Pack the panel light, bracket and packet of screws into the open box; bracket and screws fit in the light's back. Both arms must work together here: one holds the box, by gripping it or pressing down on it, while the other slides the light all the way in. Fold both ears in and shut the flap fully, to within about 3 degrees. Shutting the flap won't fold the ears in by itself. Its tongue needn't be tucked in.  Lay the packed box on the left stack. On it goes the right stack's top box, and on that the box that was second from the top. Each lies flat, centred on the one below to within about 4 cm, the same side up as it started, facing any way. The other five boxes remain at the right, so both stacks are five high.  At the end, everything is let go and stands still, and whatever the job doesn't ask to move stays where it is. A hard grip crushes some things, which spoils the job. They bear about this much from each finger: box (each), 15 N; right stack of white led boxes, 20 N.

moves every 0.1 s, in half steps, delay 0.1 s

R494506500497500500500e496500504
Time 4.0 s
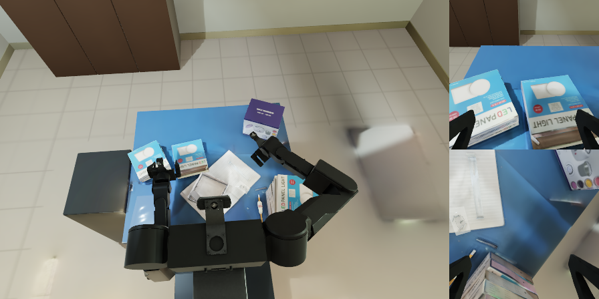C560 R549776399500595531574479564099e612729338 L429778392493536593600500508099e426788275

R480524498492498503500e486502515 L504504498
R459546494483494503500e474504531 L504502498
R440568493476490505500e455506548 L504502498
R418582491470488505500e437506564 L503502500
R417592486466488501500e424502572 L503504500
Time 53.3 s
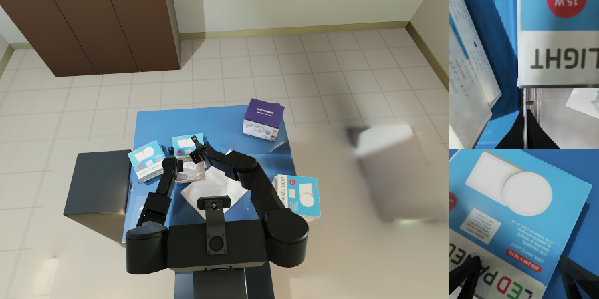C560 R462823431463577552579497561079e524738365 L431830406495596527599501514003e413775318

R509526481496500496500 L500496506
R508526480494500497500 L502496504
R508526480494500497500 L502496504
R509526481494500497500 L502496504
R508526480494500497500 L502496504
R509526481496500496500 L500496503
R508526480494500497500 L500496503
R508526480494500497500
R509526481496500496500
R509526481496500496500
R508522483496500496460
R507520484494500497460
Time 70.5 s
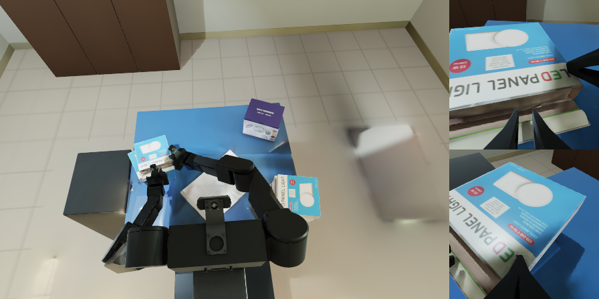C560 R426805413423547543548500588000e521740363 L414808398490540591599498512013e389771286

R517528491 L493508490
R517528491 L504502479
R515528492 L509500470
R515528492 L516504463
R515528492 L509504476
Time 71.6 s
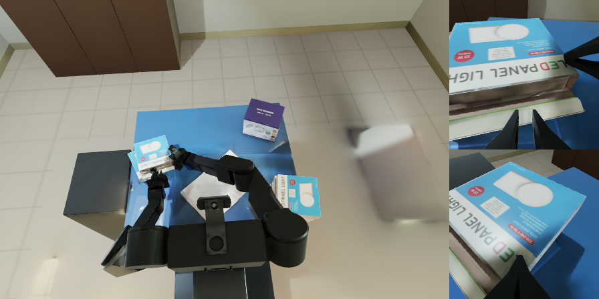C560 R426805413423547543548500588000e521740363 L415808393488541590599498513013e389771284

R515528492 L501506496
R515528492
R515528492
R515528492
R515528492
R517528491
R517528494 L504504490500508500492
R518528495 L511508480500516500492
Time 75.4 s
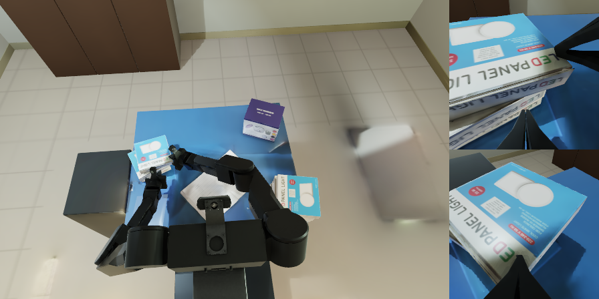C560 R426805413422547542548500588000e521740363 L415810394502542590600499498000e384767284

R518528495 L500490506503500500505
R518528495 L499494504501500499505
R518528495 L499496501500500500505
R518528495 L497498503500500500505
R518528495 L500498503500500500505
R518528495 L499498501500500500505
R518528495 L500498503501500499505
R518528495 L499498501500500500505
R518528495 L499500501500500500505
R518528495 L499498501500500500505
R518528495 L496500510500500500505
R518528495 L494502519500500500505
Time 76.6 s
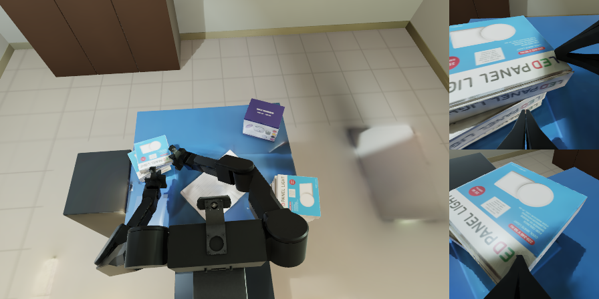C560 R426805413422547542548500588000e521740363 L415809395503542591600499497000e384767285

R518528495 L490504529500498500505
R518528495 L487514532497498500505
R518530495 L489518526497498500505
R518528495 L492516520499498499505
R518530495 L500518511497498497505
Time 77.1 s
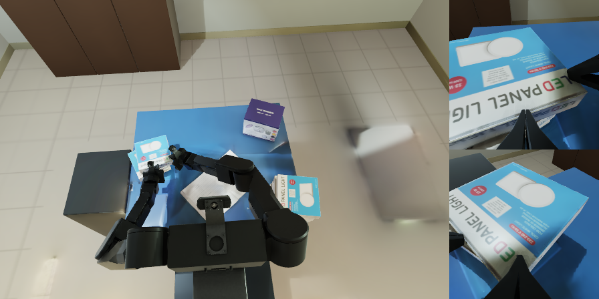C560 R426805413422546542548500588000e521740363 L412806402502539592600501497000e384766289

R517530494 L499518510494498497505
R517530494 L503516506497498497505
R517528494 L504516498497498497505
R517530494 L512514478497498497505
R517530494 L519510460497500497505
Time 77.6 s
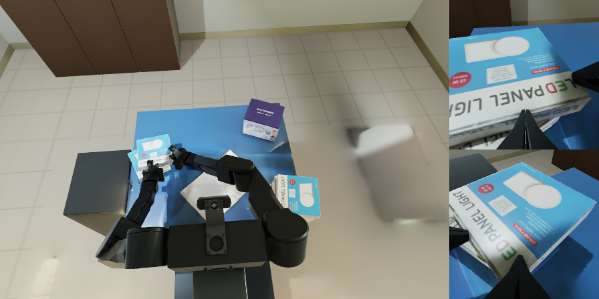C560 R426805414422546543548500588000e521740363 L411807403502540592600501498000e384766290

R517530494 L522514450496502499505
R517528494 L525510453496502499505
R517528494 L512504473497500500505
R517528494 L508502486500502500505
R517528494 L503506491500502500505
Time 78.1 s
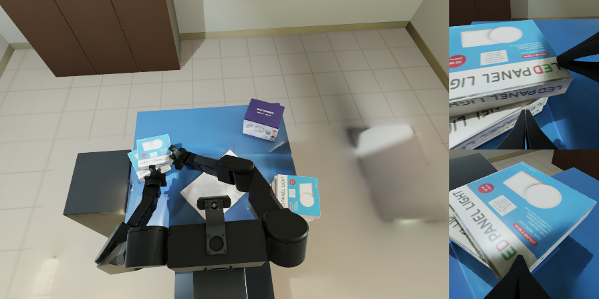C560 R426805414422546543548500588000e521740363 L415807397502541591600499498000e384767285

R517528494 L501510490497500500505
R517528494 L500512489497500500505
R517528494 L501510490497500500505
R517528494 L500508492497500500505
R517528494 L501504496500500500505
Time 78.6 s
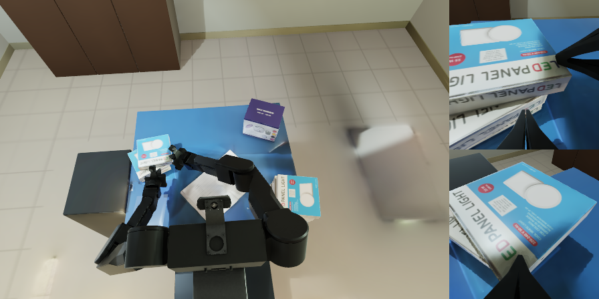C560 R426805414422546543548500588000e521740363 L415808396502541591600499498000e384767285

R517528494 L500502497500500500505
R517528494 L501502499500500500505
R517528494 L500500500500500500505
R517528494 L500500500500500500505
R517528494 L500500500500500500505
R514524494 L500500500500500500505
R511518497498500496500 L500500500500500500505
R504504498499500499500 L500500500500500500505
R500490500 L501500501500500500505
R508464497498500496500 L501488499494498500505
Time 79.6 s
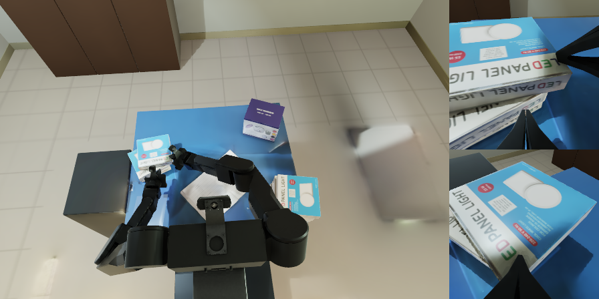C560 R426805414423547543548500588000e522739363 L415808395502541591600499498000e384767284

R518442492497498492500 L501478496492496500505
R560422477489494479500 L506446497489494500505
R592404472488494466500 L506430497482490499505
R610392453485490461500 L516422524484492496505
R614402431479488455500 L523424554487492496505
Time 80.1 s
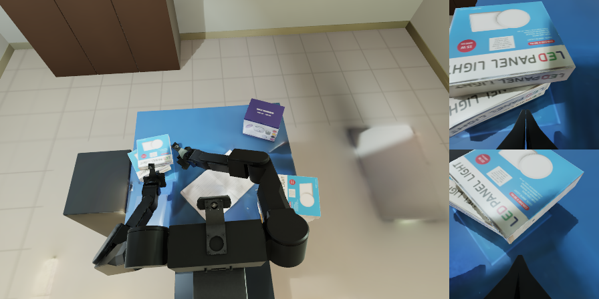C560 R442798407439571536550499587000e538732369 L414803392495557582600499506000e384766287

R612412419476484453500 L528450587486492498505
R616414426476486453500 L543480603484496496505
R625416439482492455500 L543504615481494496505
R633420446485494458500 L526512615477490498505
R638430449488496472500 L523512612477490498505
